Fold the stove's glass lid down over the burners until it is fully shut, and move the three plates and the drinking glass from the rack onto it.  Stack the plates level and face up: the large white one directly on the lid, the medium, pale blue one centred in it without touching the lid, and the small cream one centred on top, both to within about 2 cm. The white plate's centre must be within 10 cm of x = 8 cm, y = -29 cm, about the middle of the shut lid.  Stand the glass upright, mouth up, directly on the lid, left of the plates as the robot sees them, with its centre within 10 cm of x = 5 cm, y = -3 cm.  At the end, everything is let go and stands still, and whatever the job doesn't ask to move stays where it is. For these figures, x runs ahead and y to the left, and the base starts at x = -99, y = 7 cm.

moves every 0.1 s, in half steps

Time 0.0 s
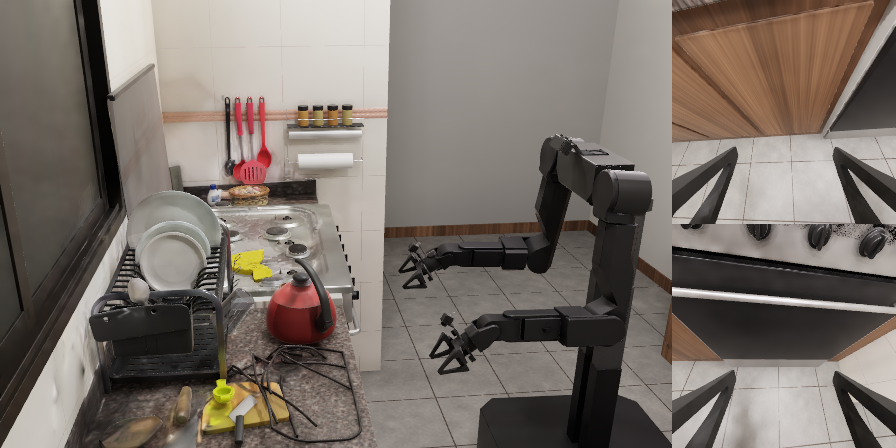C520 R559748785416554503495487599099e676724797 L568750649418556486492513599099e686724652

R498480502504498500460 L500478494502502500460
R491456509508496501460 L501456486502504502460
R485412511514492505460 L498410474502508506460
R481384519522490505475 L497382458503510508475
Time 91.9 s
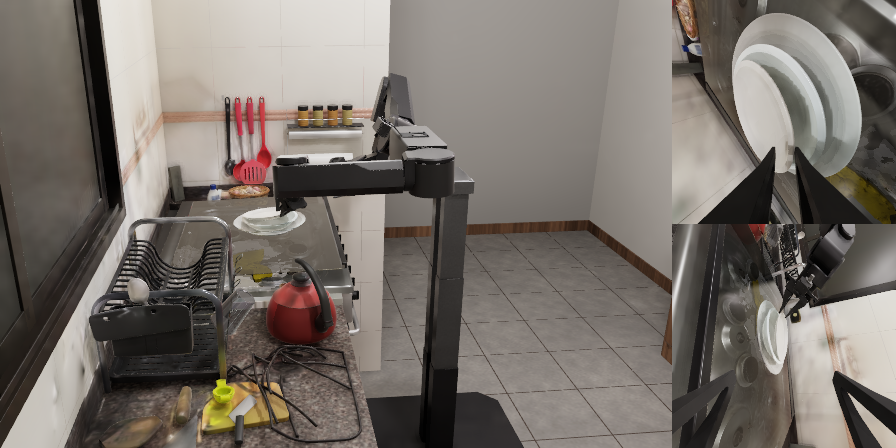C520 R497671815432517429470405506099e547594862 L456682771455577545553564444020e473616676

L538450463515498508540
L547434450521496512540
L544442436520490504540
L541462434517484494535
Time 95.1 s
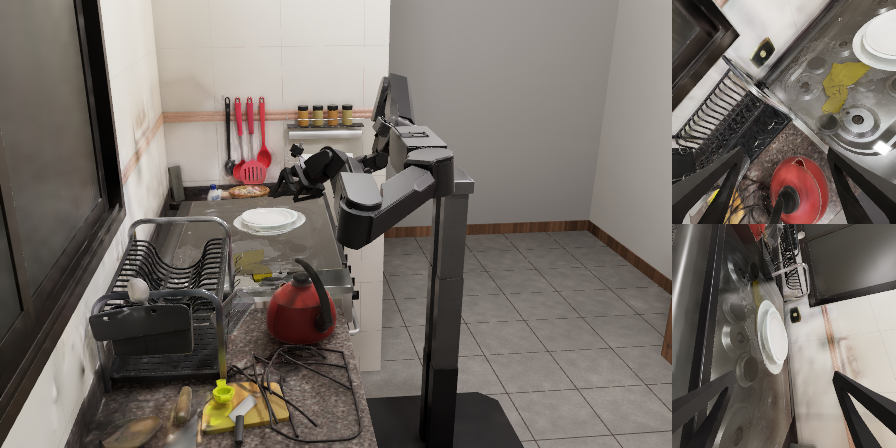C520 R497671815431517429470405506099e547594862 L466641681427565521554536576088e518618597

L514508441511482493500
L516512439511482491500
L514508435511480493500
L512512437513482491500
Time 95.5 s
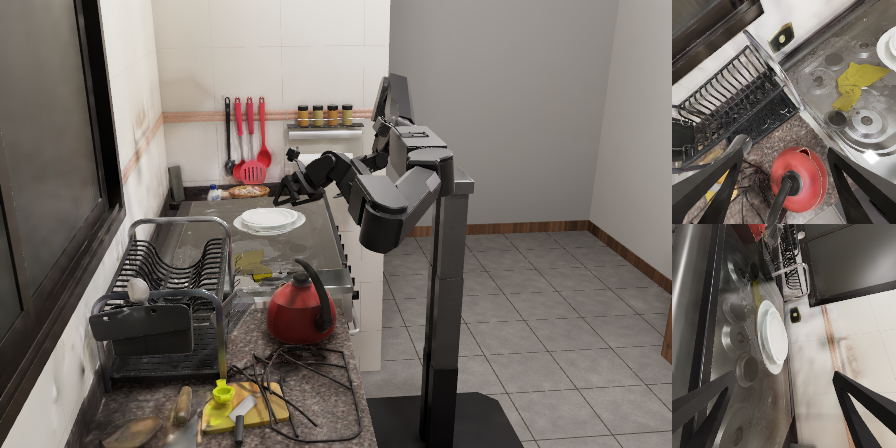C520 R497671815431517429470405506099e547594862 L467641669427566516544527586088e531617591

L510518437513482491500
L507518426511478491500
L503520426513476489500
L501520424513476491500
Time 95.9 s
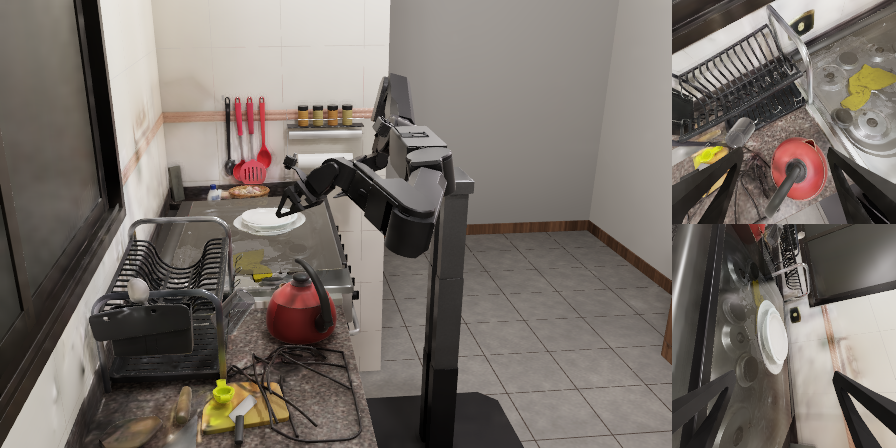C520 R497671815431517429470405506099e547594862 L468643655428569513532516593088e545618587

L501522424513476491500
L501522422513476489500
L501522424513478489500
L499520422513476491500
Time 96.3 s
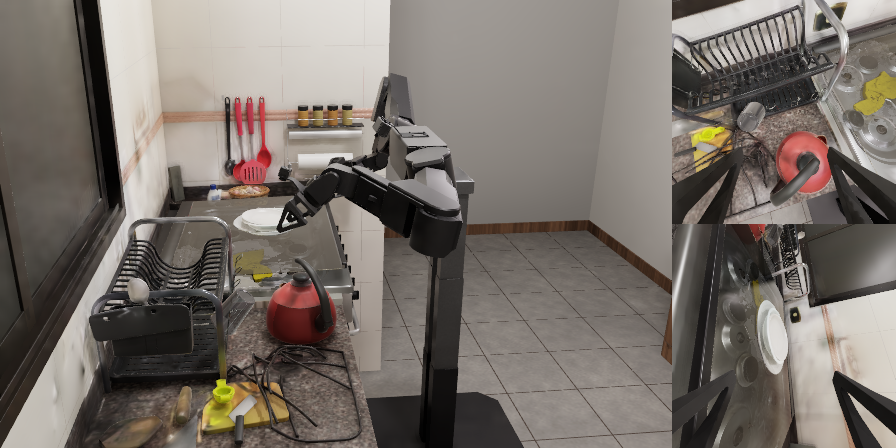C520 R497671815431517429470405506099e547594862 L469646641431571508517505598088e557616585

L497526421513474491500
L493532427515474489500
L494532437513478489500
L488538441513476489500
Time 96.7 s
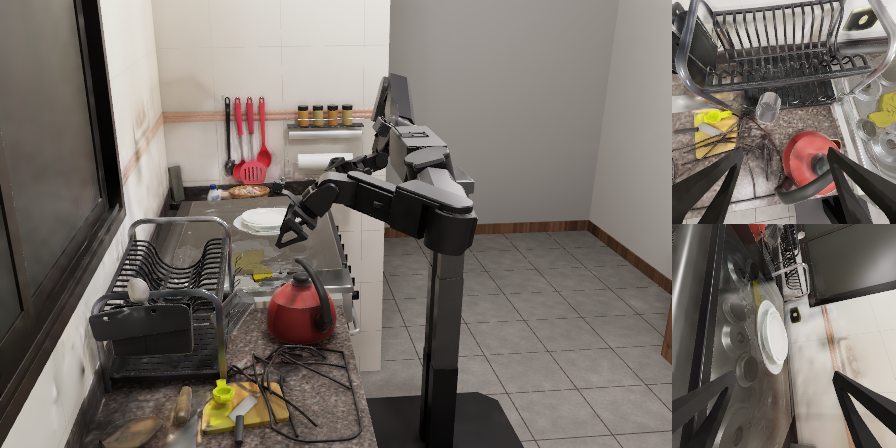C520 R497671815431517429470405506099e547594862 L467650628433574504501496600088e563616585

L481550444517474488500
L482548456513478489500
L475556471511480491500
L467568493513484489500
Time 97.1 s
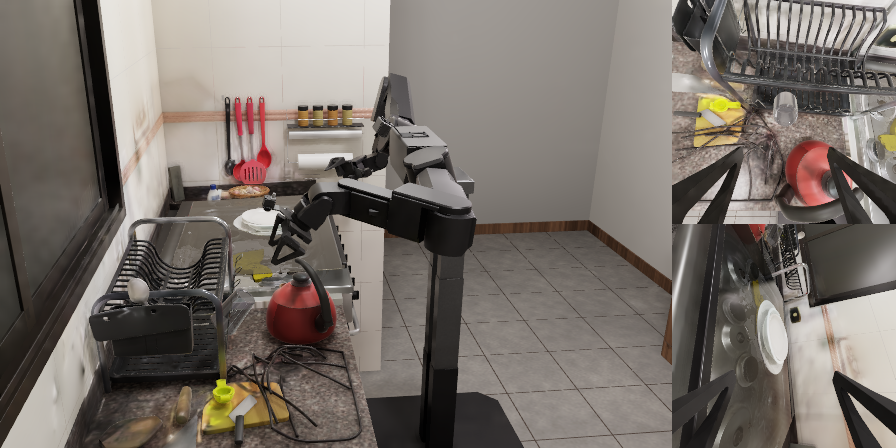C520 R497671815431517429470405506099e547594862 L462657618435576499483487598088e561617585

L463576505515486487500
L476554504511490491500e460534502
L482546502507492493500e470532503
L477538506506494497500
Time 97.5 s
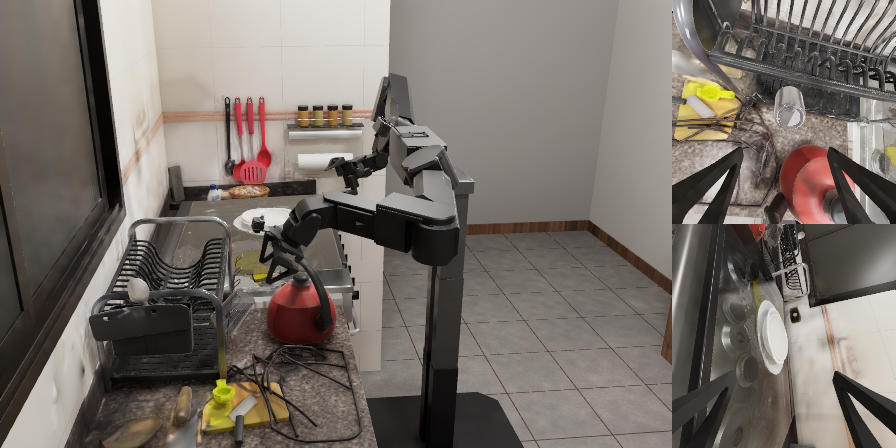C520 R497671815431517429470405506099e547594862 L458667617439579498474482595088e554622585

L475530510506496497500
L483530510507496495500
L489530507507496495500
L491530509505498494500
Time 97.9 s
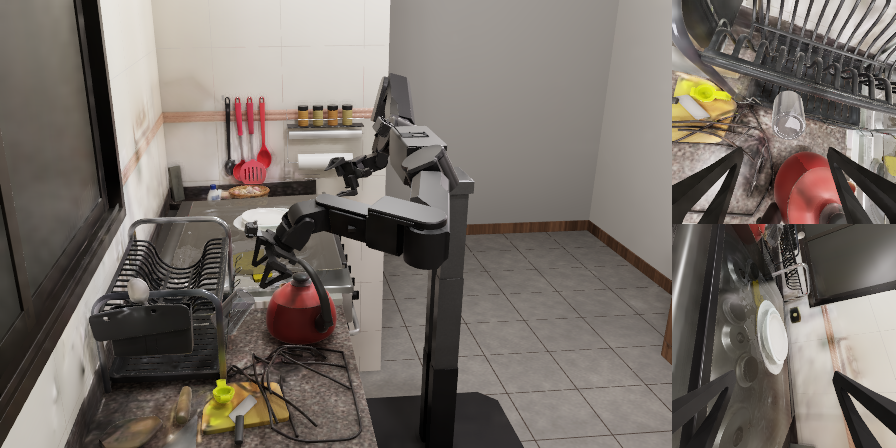C520 R497671815431517429470405506099e547594862 L454669617440580498470480593088e550624586

L491528509504498496500
L491526511
L493530511505498494500
L493526509505498494500
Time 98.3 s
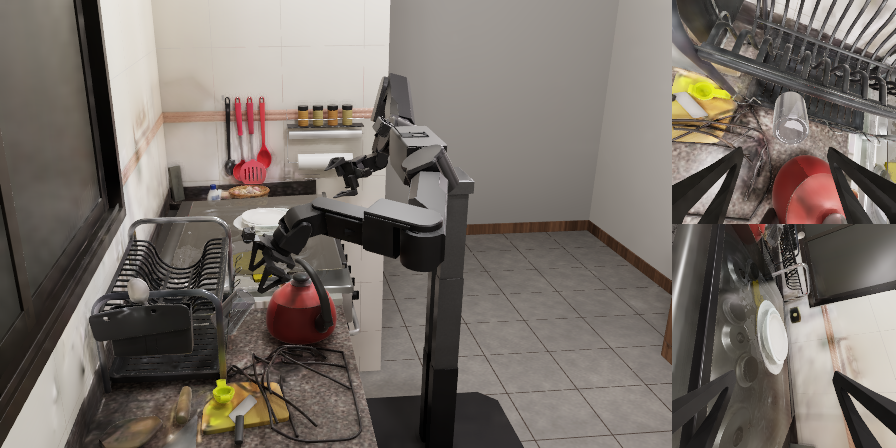C520 R497671815431517429470405506099e547594862 L453672617440580497467479592088e548625586

L495520514504502496500
L501516510
L503514508
L503514510
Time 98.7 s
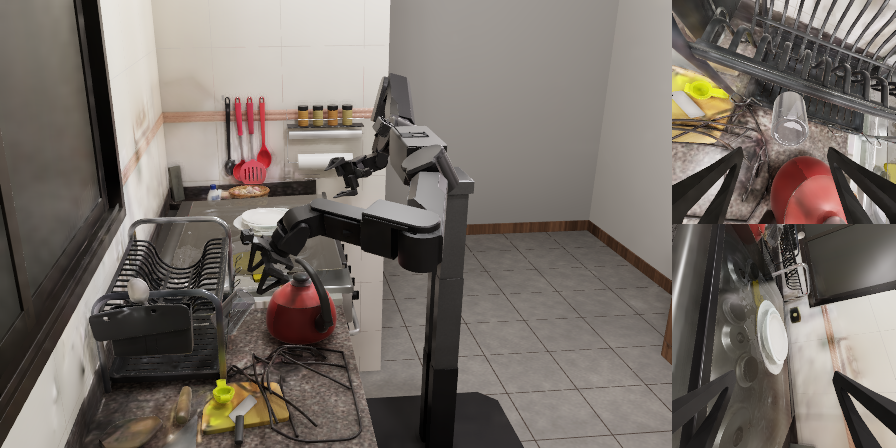C520 R497671815431517429470405506099e547594862 L452673617441581497466478592088e547626586

L501514508
L499510508
L499506506
L499506506
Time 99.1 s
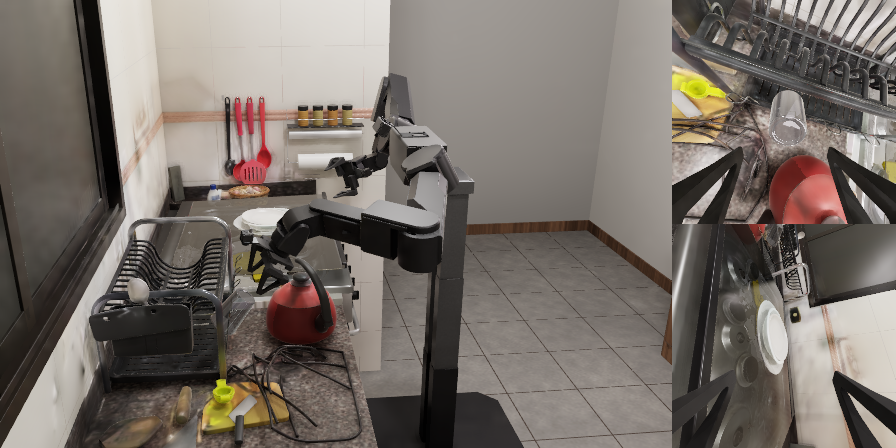C520 R497671815431517429470405506099e547594862 L452673618441581498467478592088e547626586

L502506502
L502506502
L500504500
hold
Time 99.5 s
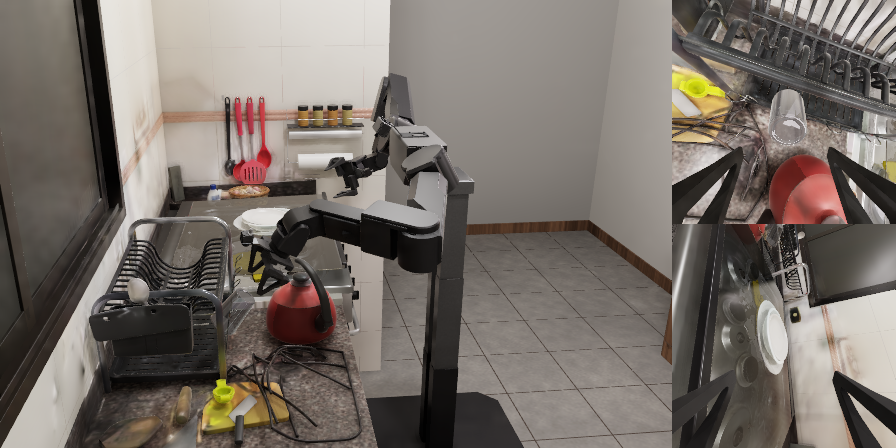C520 R497671815431517429470405506099e547594862 L452674618441581498467478592088e546626586

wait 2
L486514501500506498500
L472530501500514496500
L464542497499512494500
L467546489499506494500
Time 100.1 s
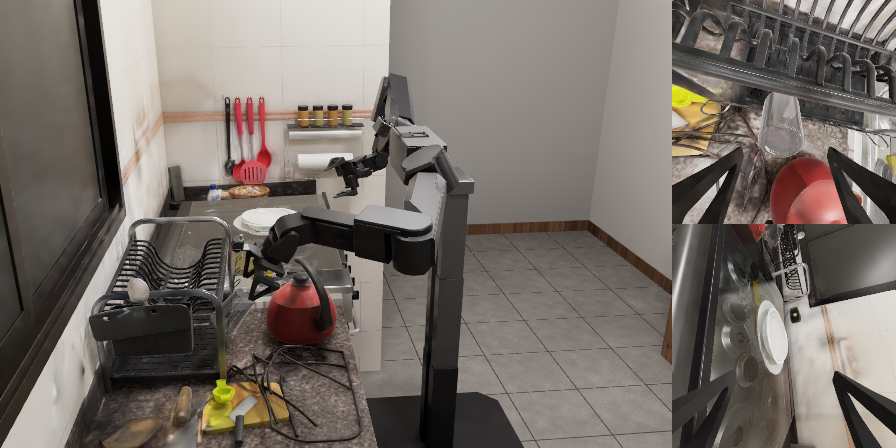C520 R497671815431517429470405506099e547594862 L447679620443582504475478594088e542628587

L469544491
L473546491
L476544496
L478542496
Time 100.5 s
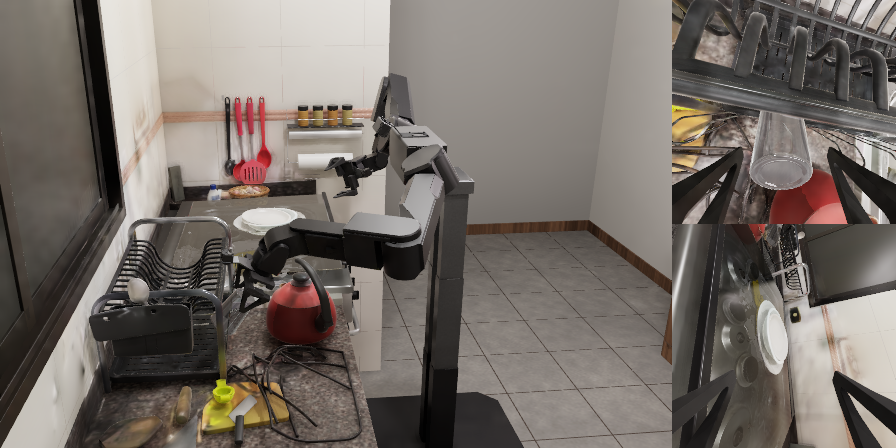C520 R497671815431517429470405506099e547594862 L442687620444583505476478594088e537631589

L486526495498498500494
L495512493498498500494
L501502494498500500488
L501502494498500500488
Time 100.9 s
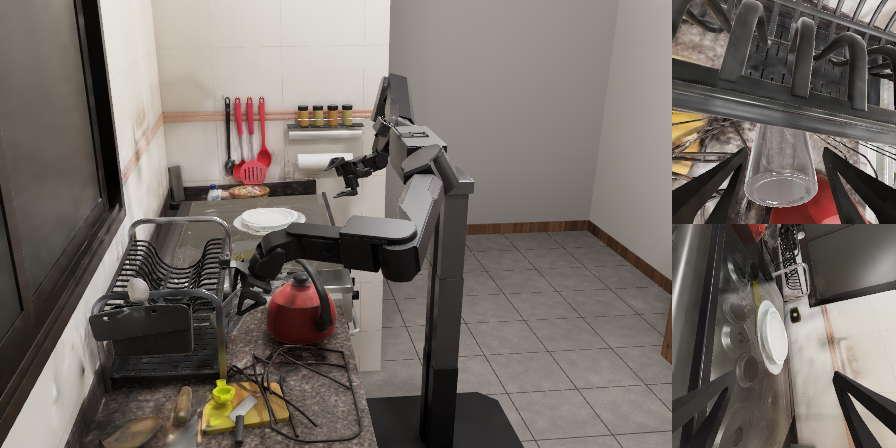C520 R497671815431517429470405506099e547594862 L440689620445583505475478594075e536633590

L501502494498498502488
L501502494500498502488
L502502496500500500488
L502500496500500500488
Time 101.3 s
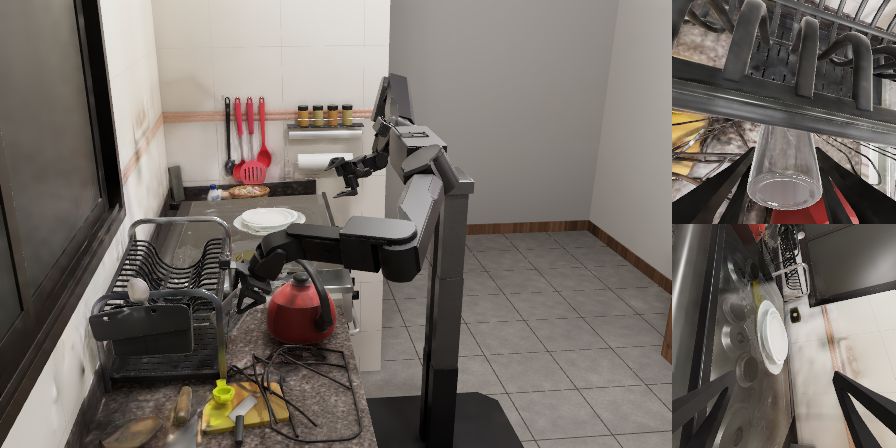C520 R497671815431517429470405506099e547594862 L440689619444583504475479594060e536633590

L500500500500500500488
L500500500500500500494
L500500500500500500494
L512484499500500500494
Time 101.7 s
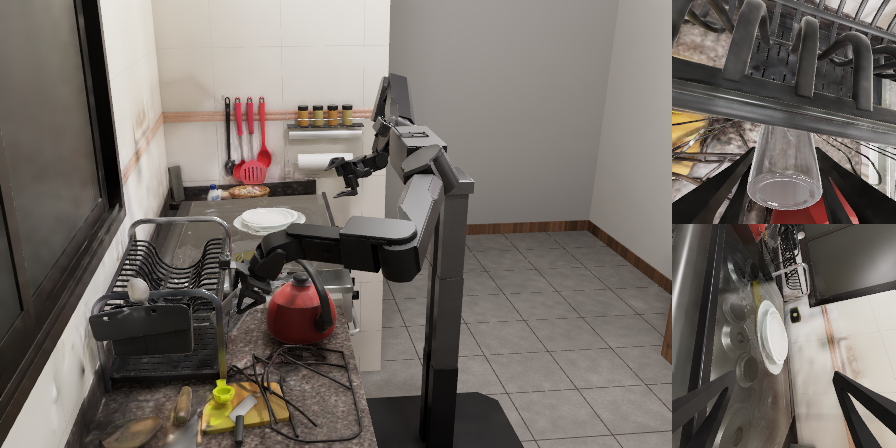C520 R497671815431517429470405506099e547594862 L441689619445583504475479594060e536633589

L522468498500500500504
L532450499
L538442504
L546424504
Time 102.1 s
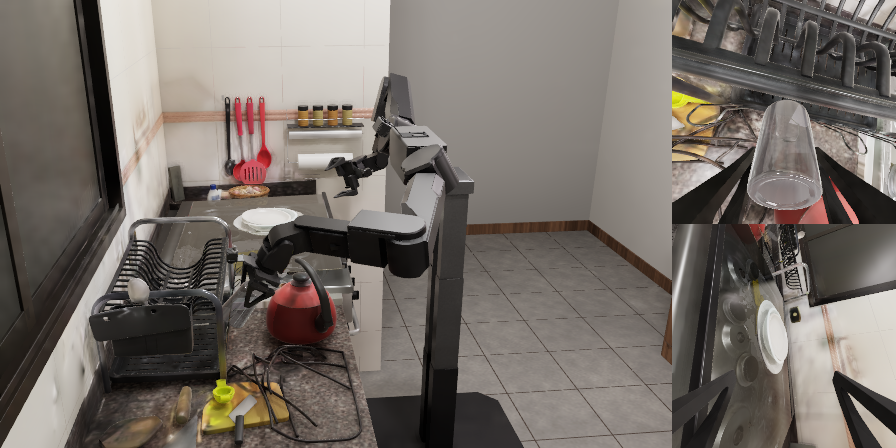C520 R497671816431517429470405506099e548594862 L447683618447585503474480594060e541629588

L552410503
L554398503499502506500e564470486
L552394505499502508500e563472490
L527430511499504510500
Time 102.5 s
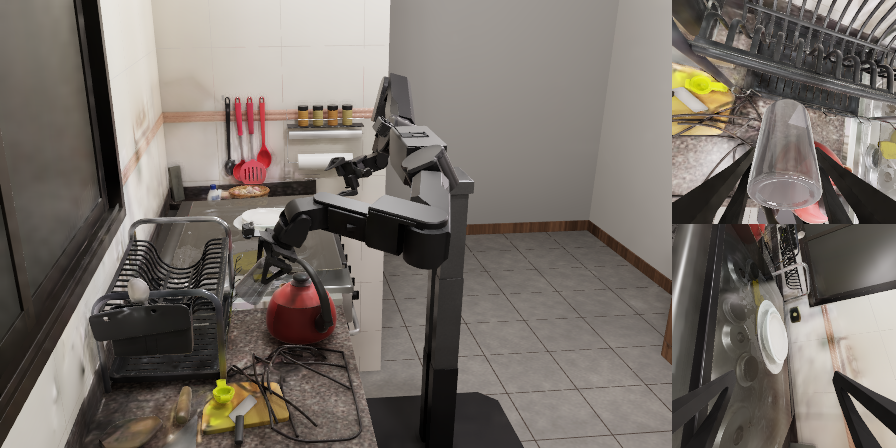C520 R497671816431517429470405506099e548594862 L457668617447585504473479594060e551623586

L511470509499504506500
L499486506
L497486506
L497486508
L497486506
L497488506
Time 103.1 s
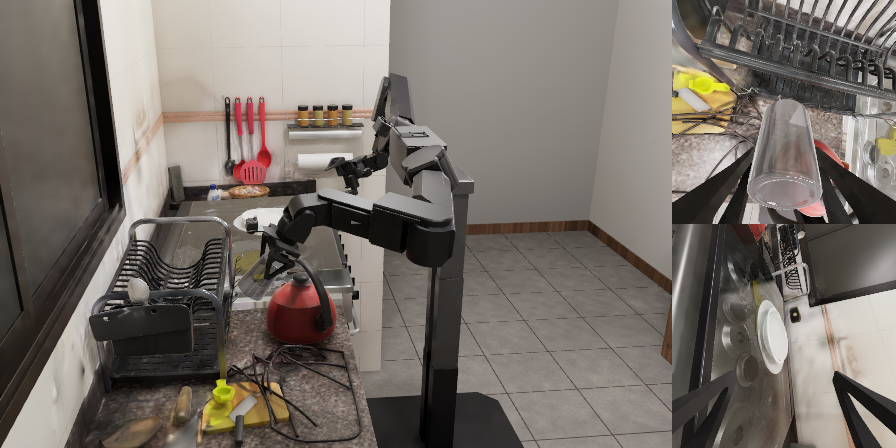C520 R497671816431517429470405506099e547594862 L458665618446584504474479594060e553622585

L498492504
hold
hold
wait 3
L508480499499506508500
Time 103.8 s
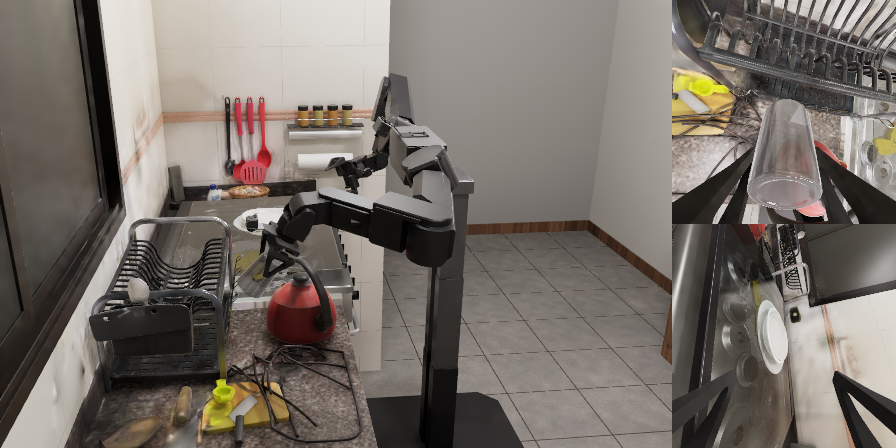C520 R497671816431517429470405506099e548594862 L458664619445583505476479595060e554621585

L518458500500510516500
R497496492495500493500 L531440491500512522500
R492490481489498489500 L533436491500514522500
R490480475487498491500 L531450493500510518500
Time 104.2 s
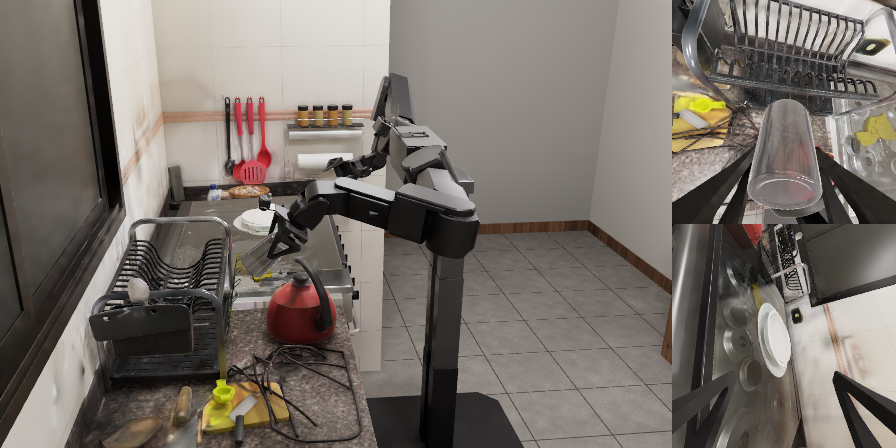C520 R496671813433517428464407511099e548594862 L462651619433573512489474596060e565616585

R487472465481498486500 L523452508500512522500
R482464456476496478500 L520450524502518526500
R479456444472492477500 L516454540501522528500
R481452444470494477500 L508462543501520528500
